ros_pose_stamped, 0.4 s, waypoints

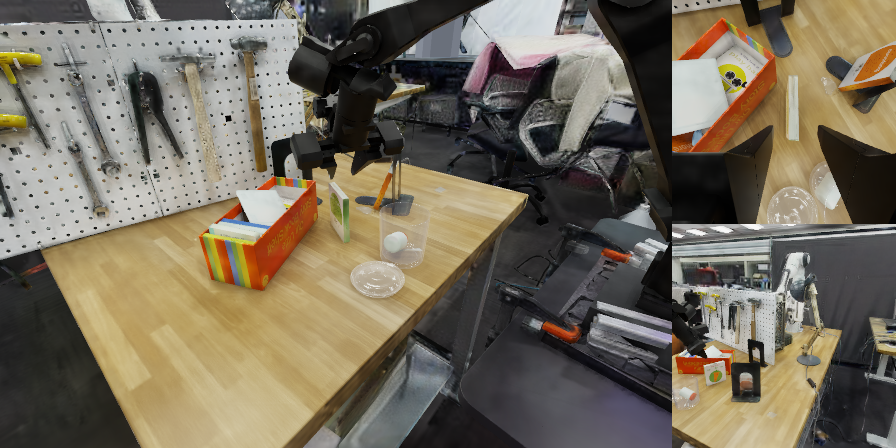R 474 136 154, 45 -20 -87, -37 -93 2, 40. Camera 39 521 382, 66 -55 -50, -66 -75 -4
pose: {position: {x: 0.4737, y: 0.1361, z: 0.1537}, orientation: {x: 0.949, y: -0.182, z: 0.250, w: 0.056}}
gripper: {position: 0.0399}

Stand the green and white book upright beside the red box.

finished: true
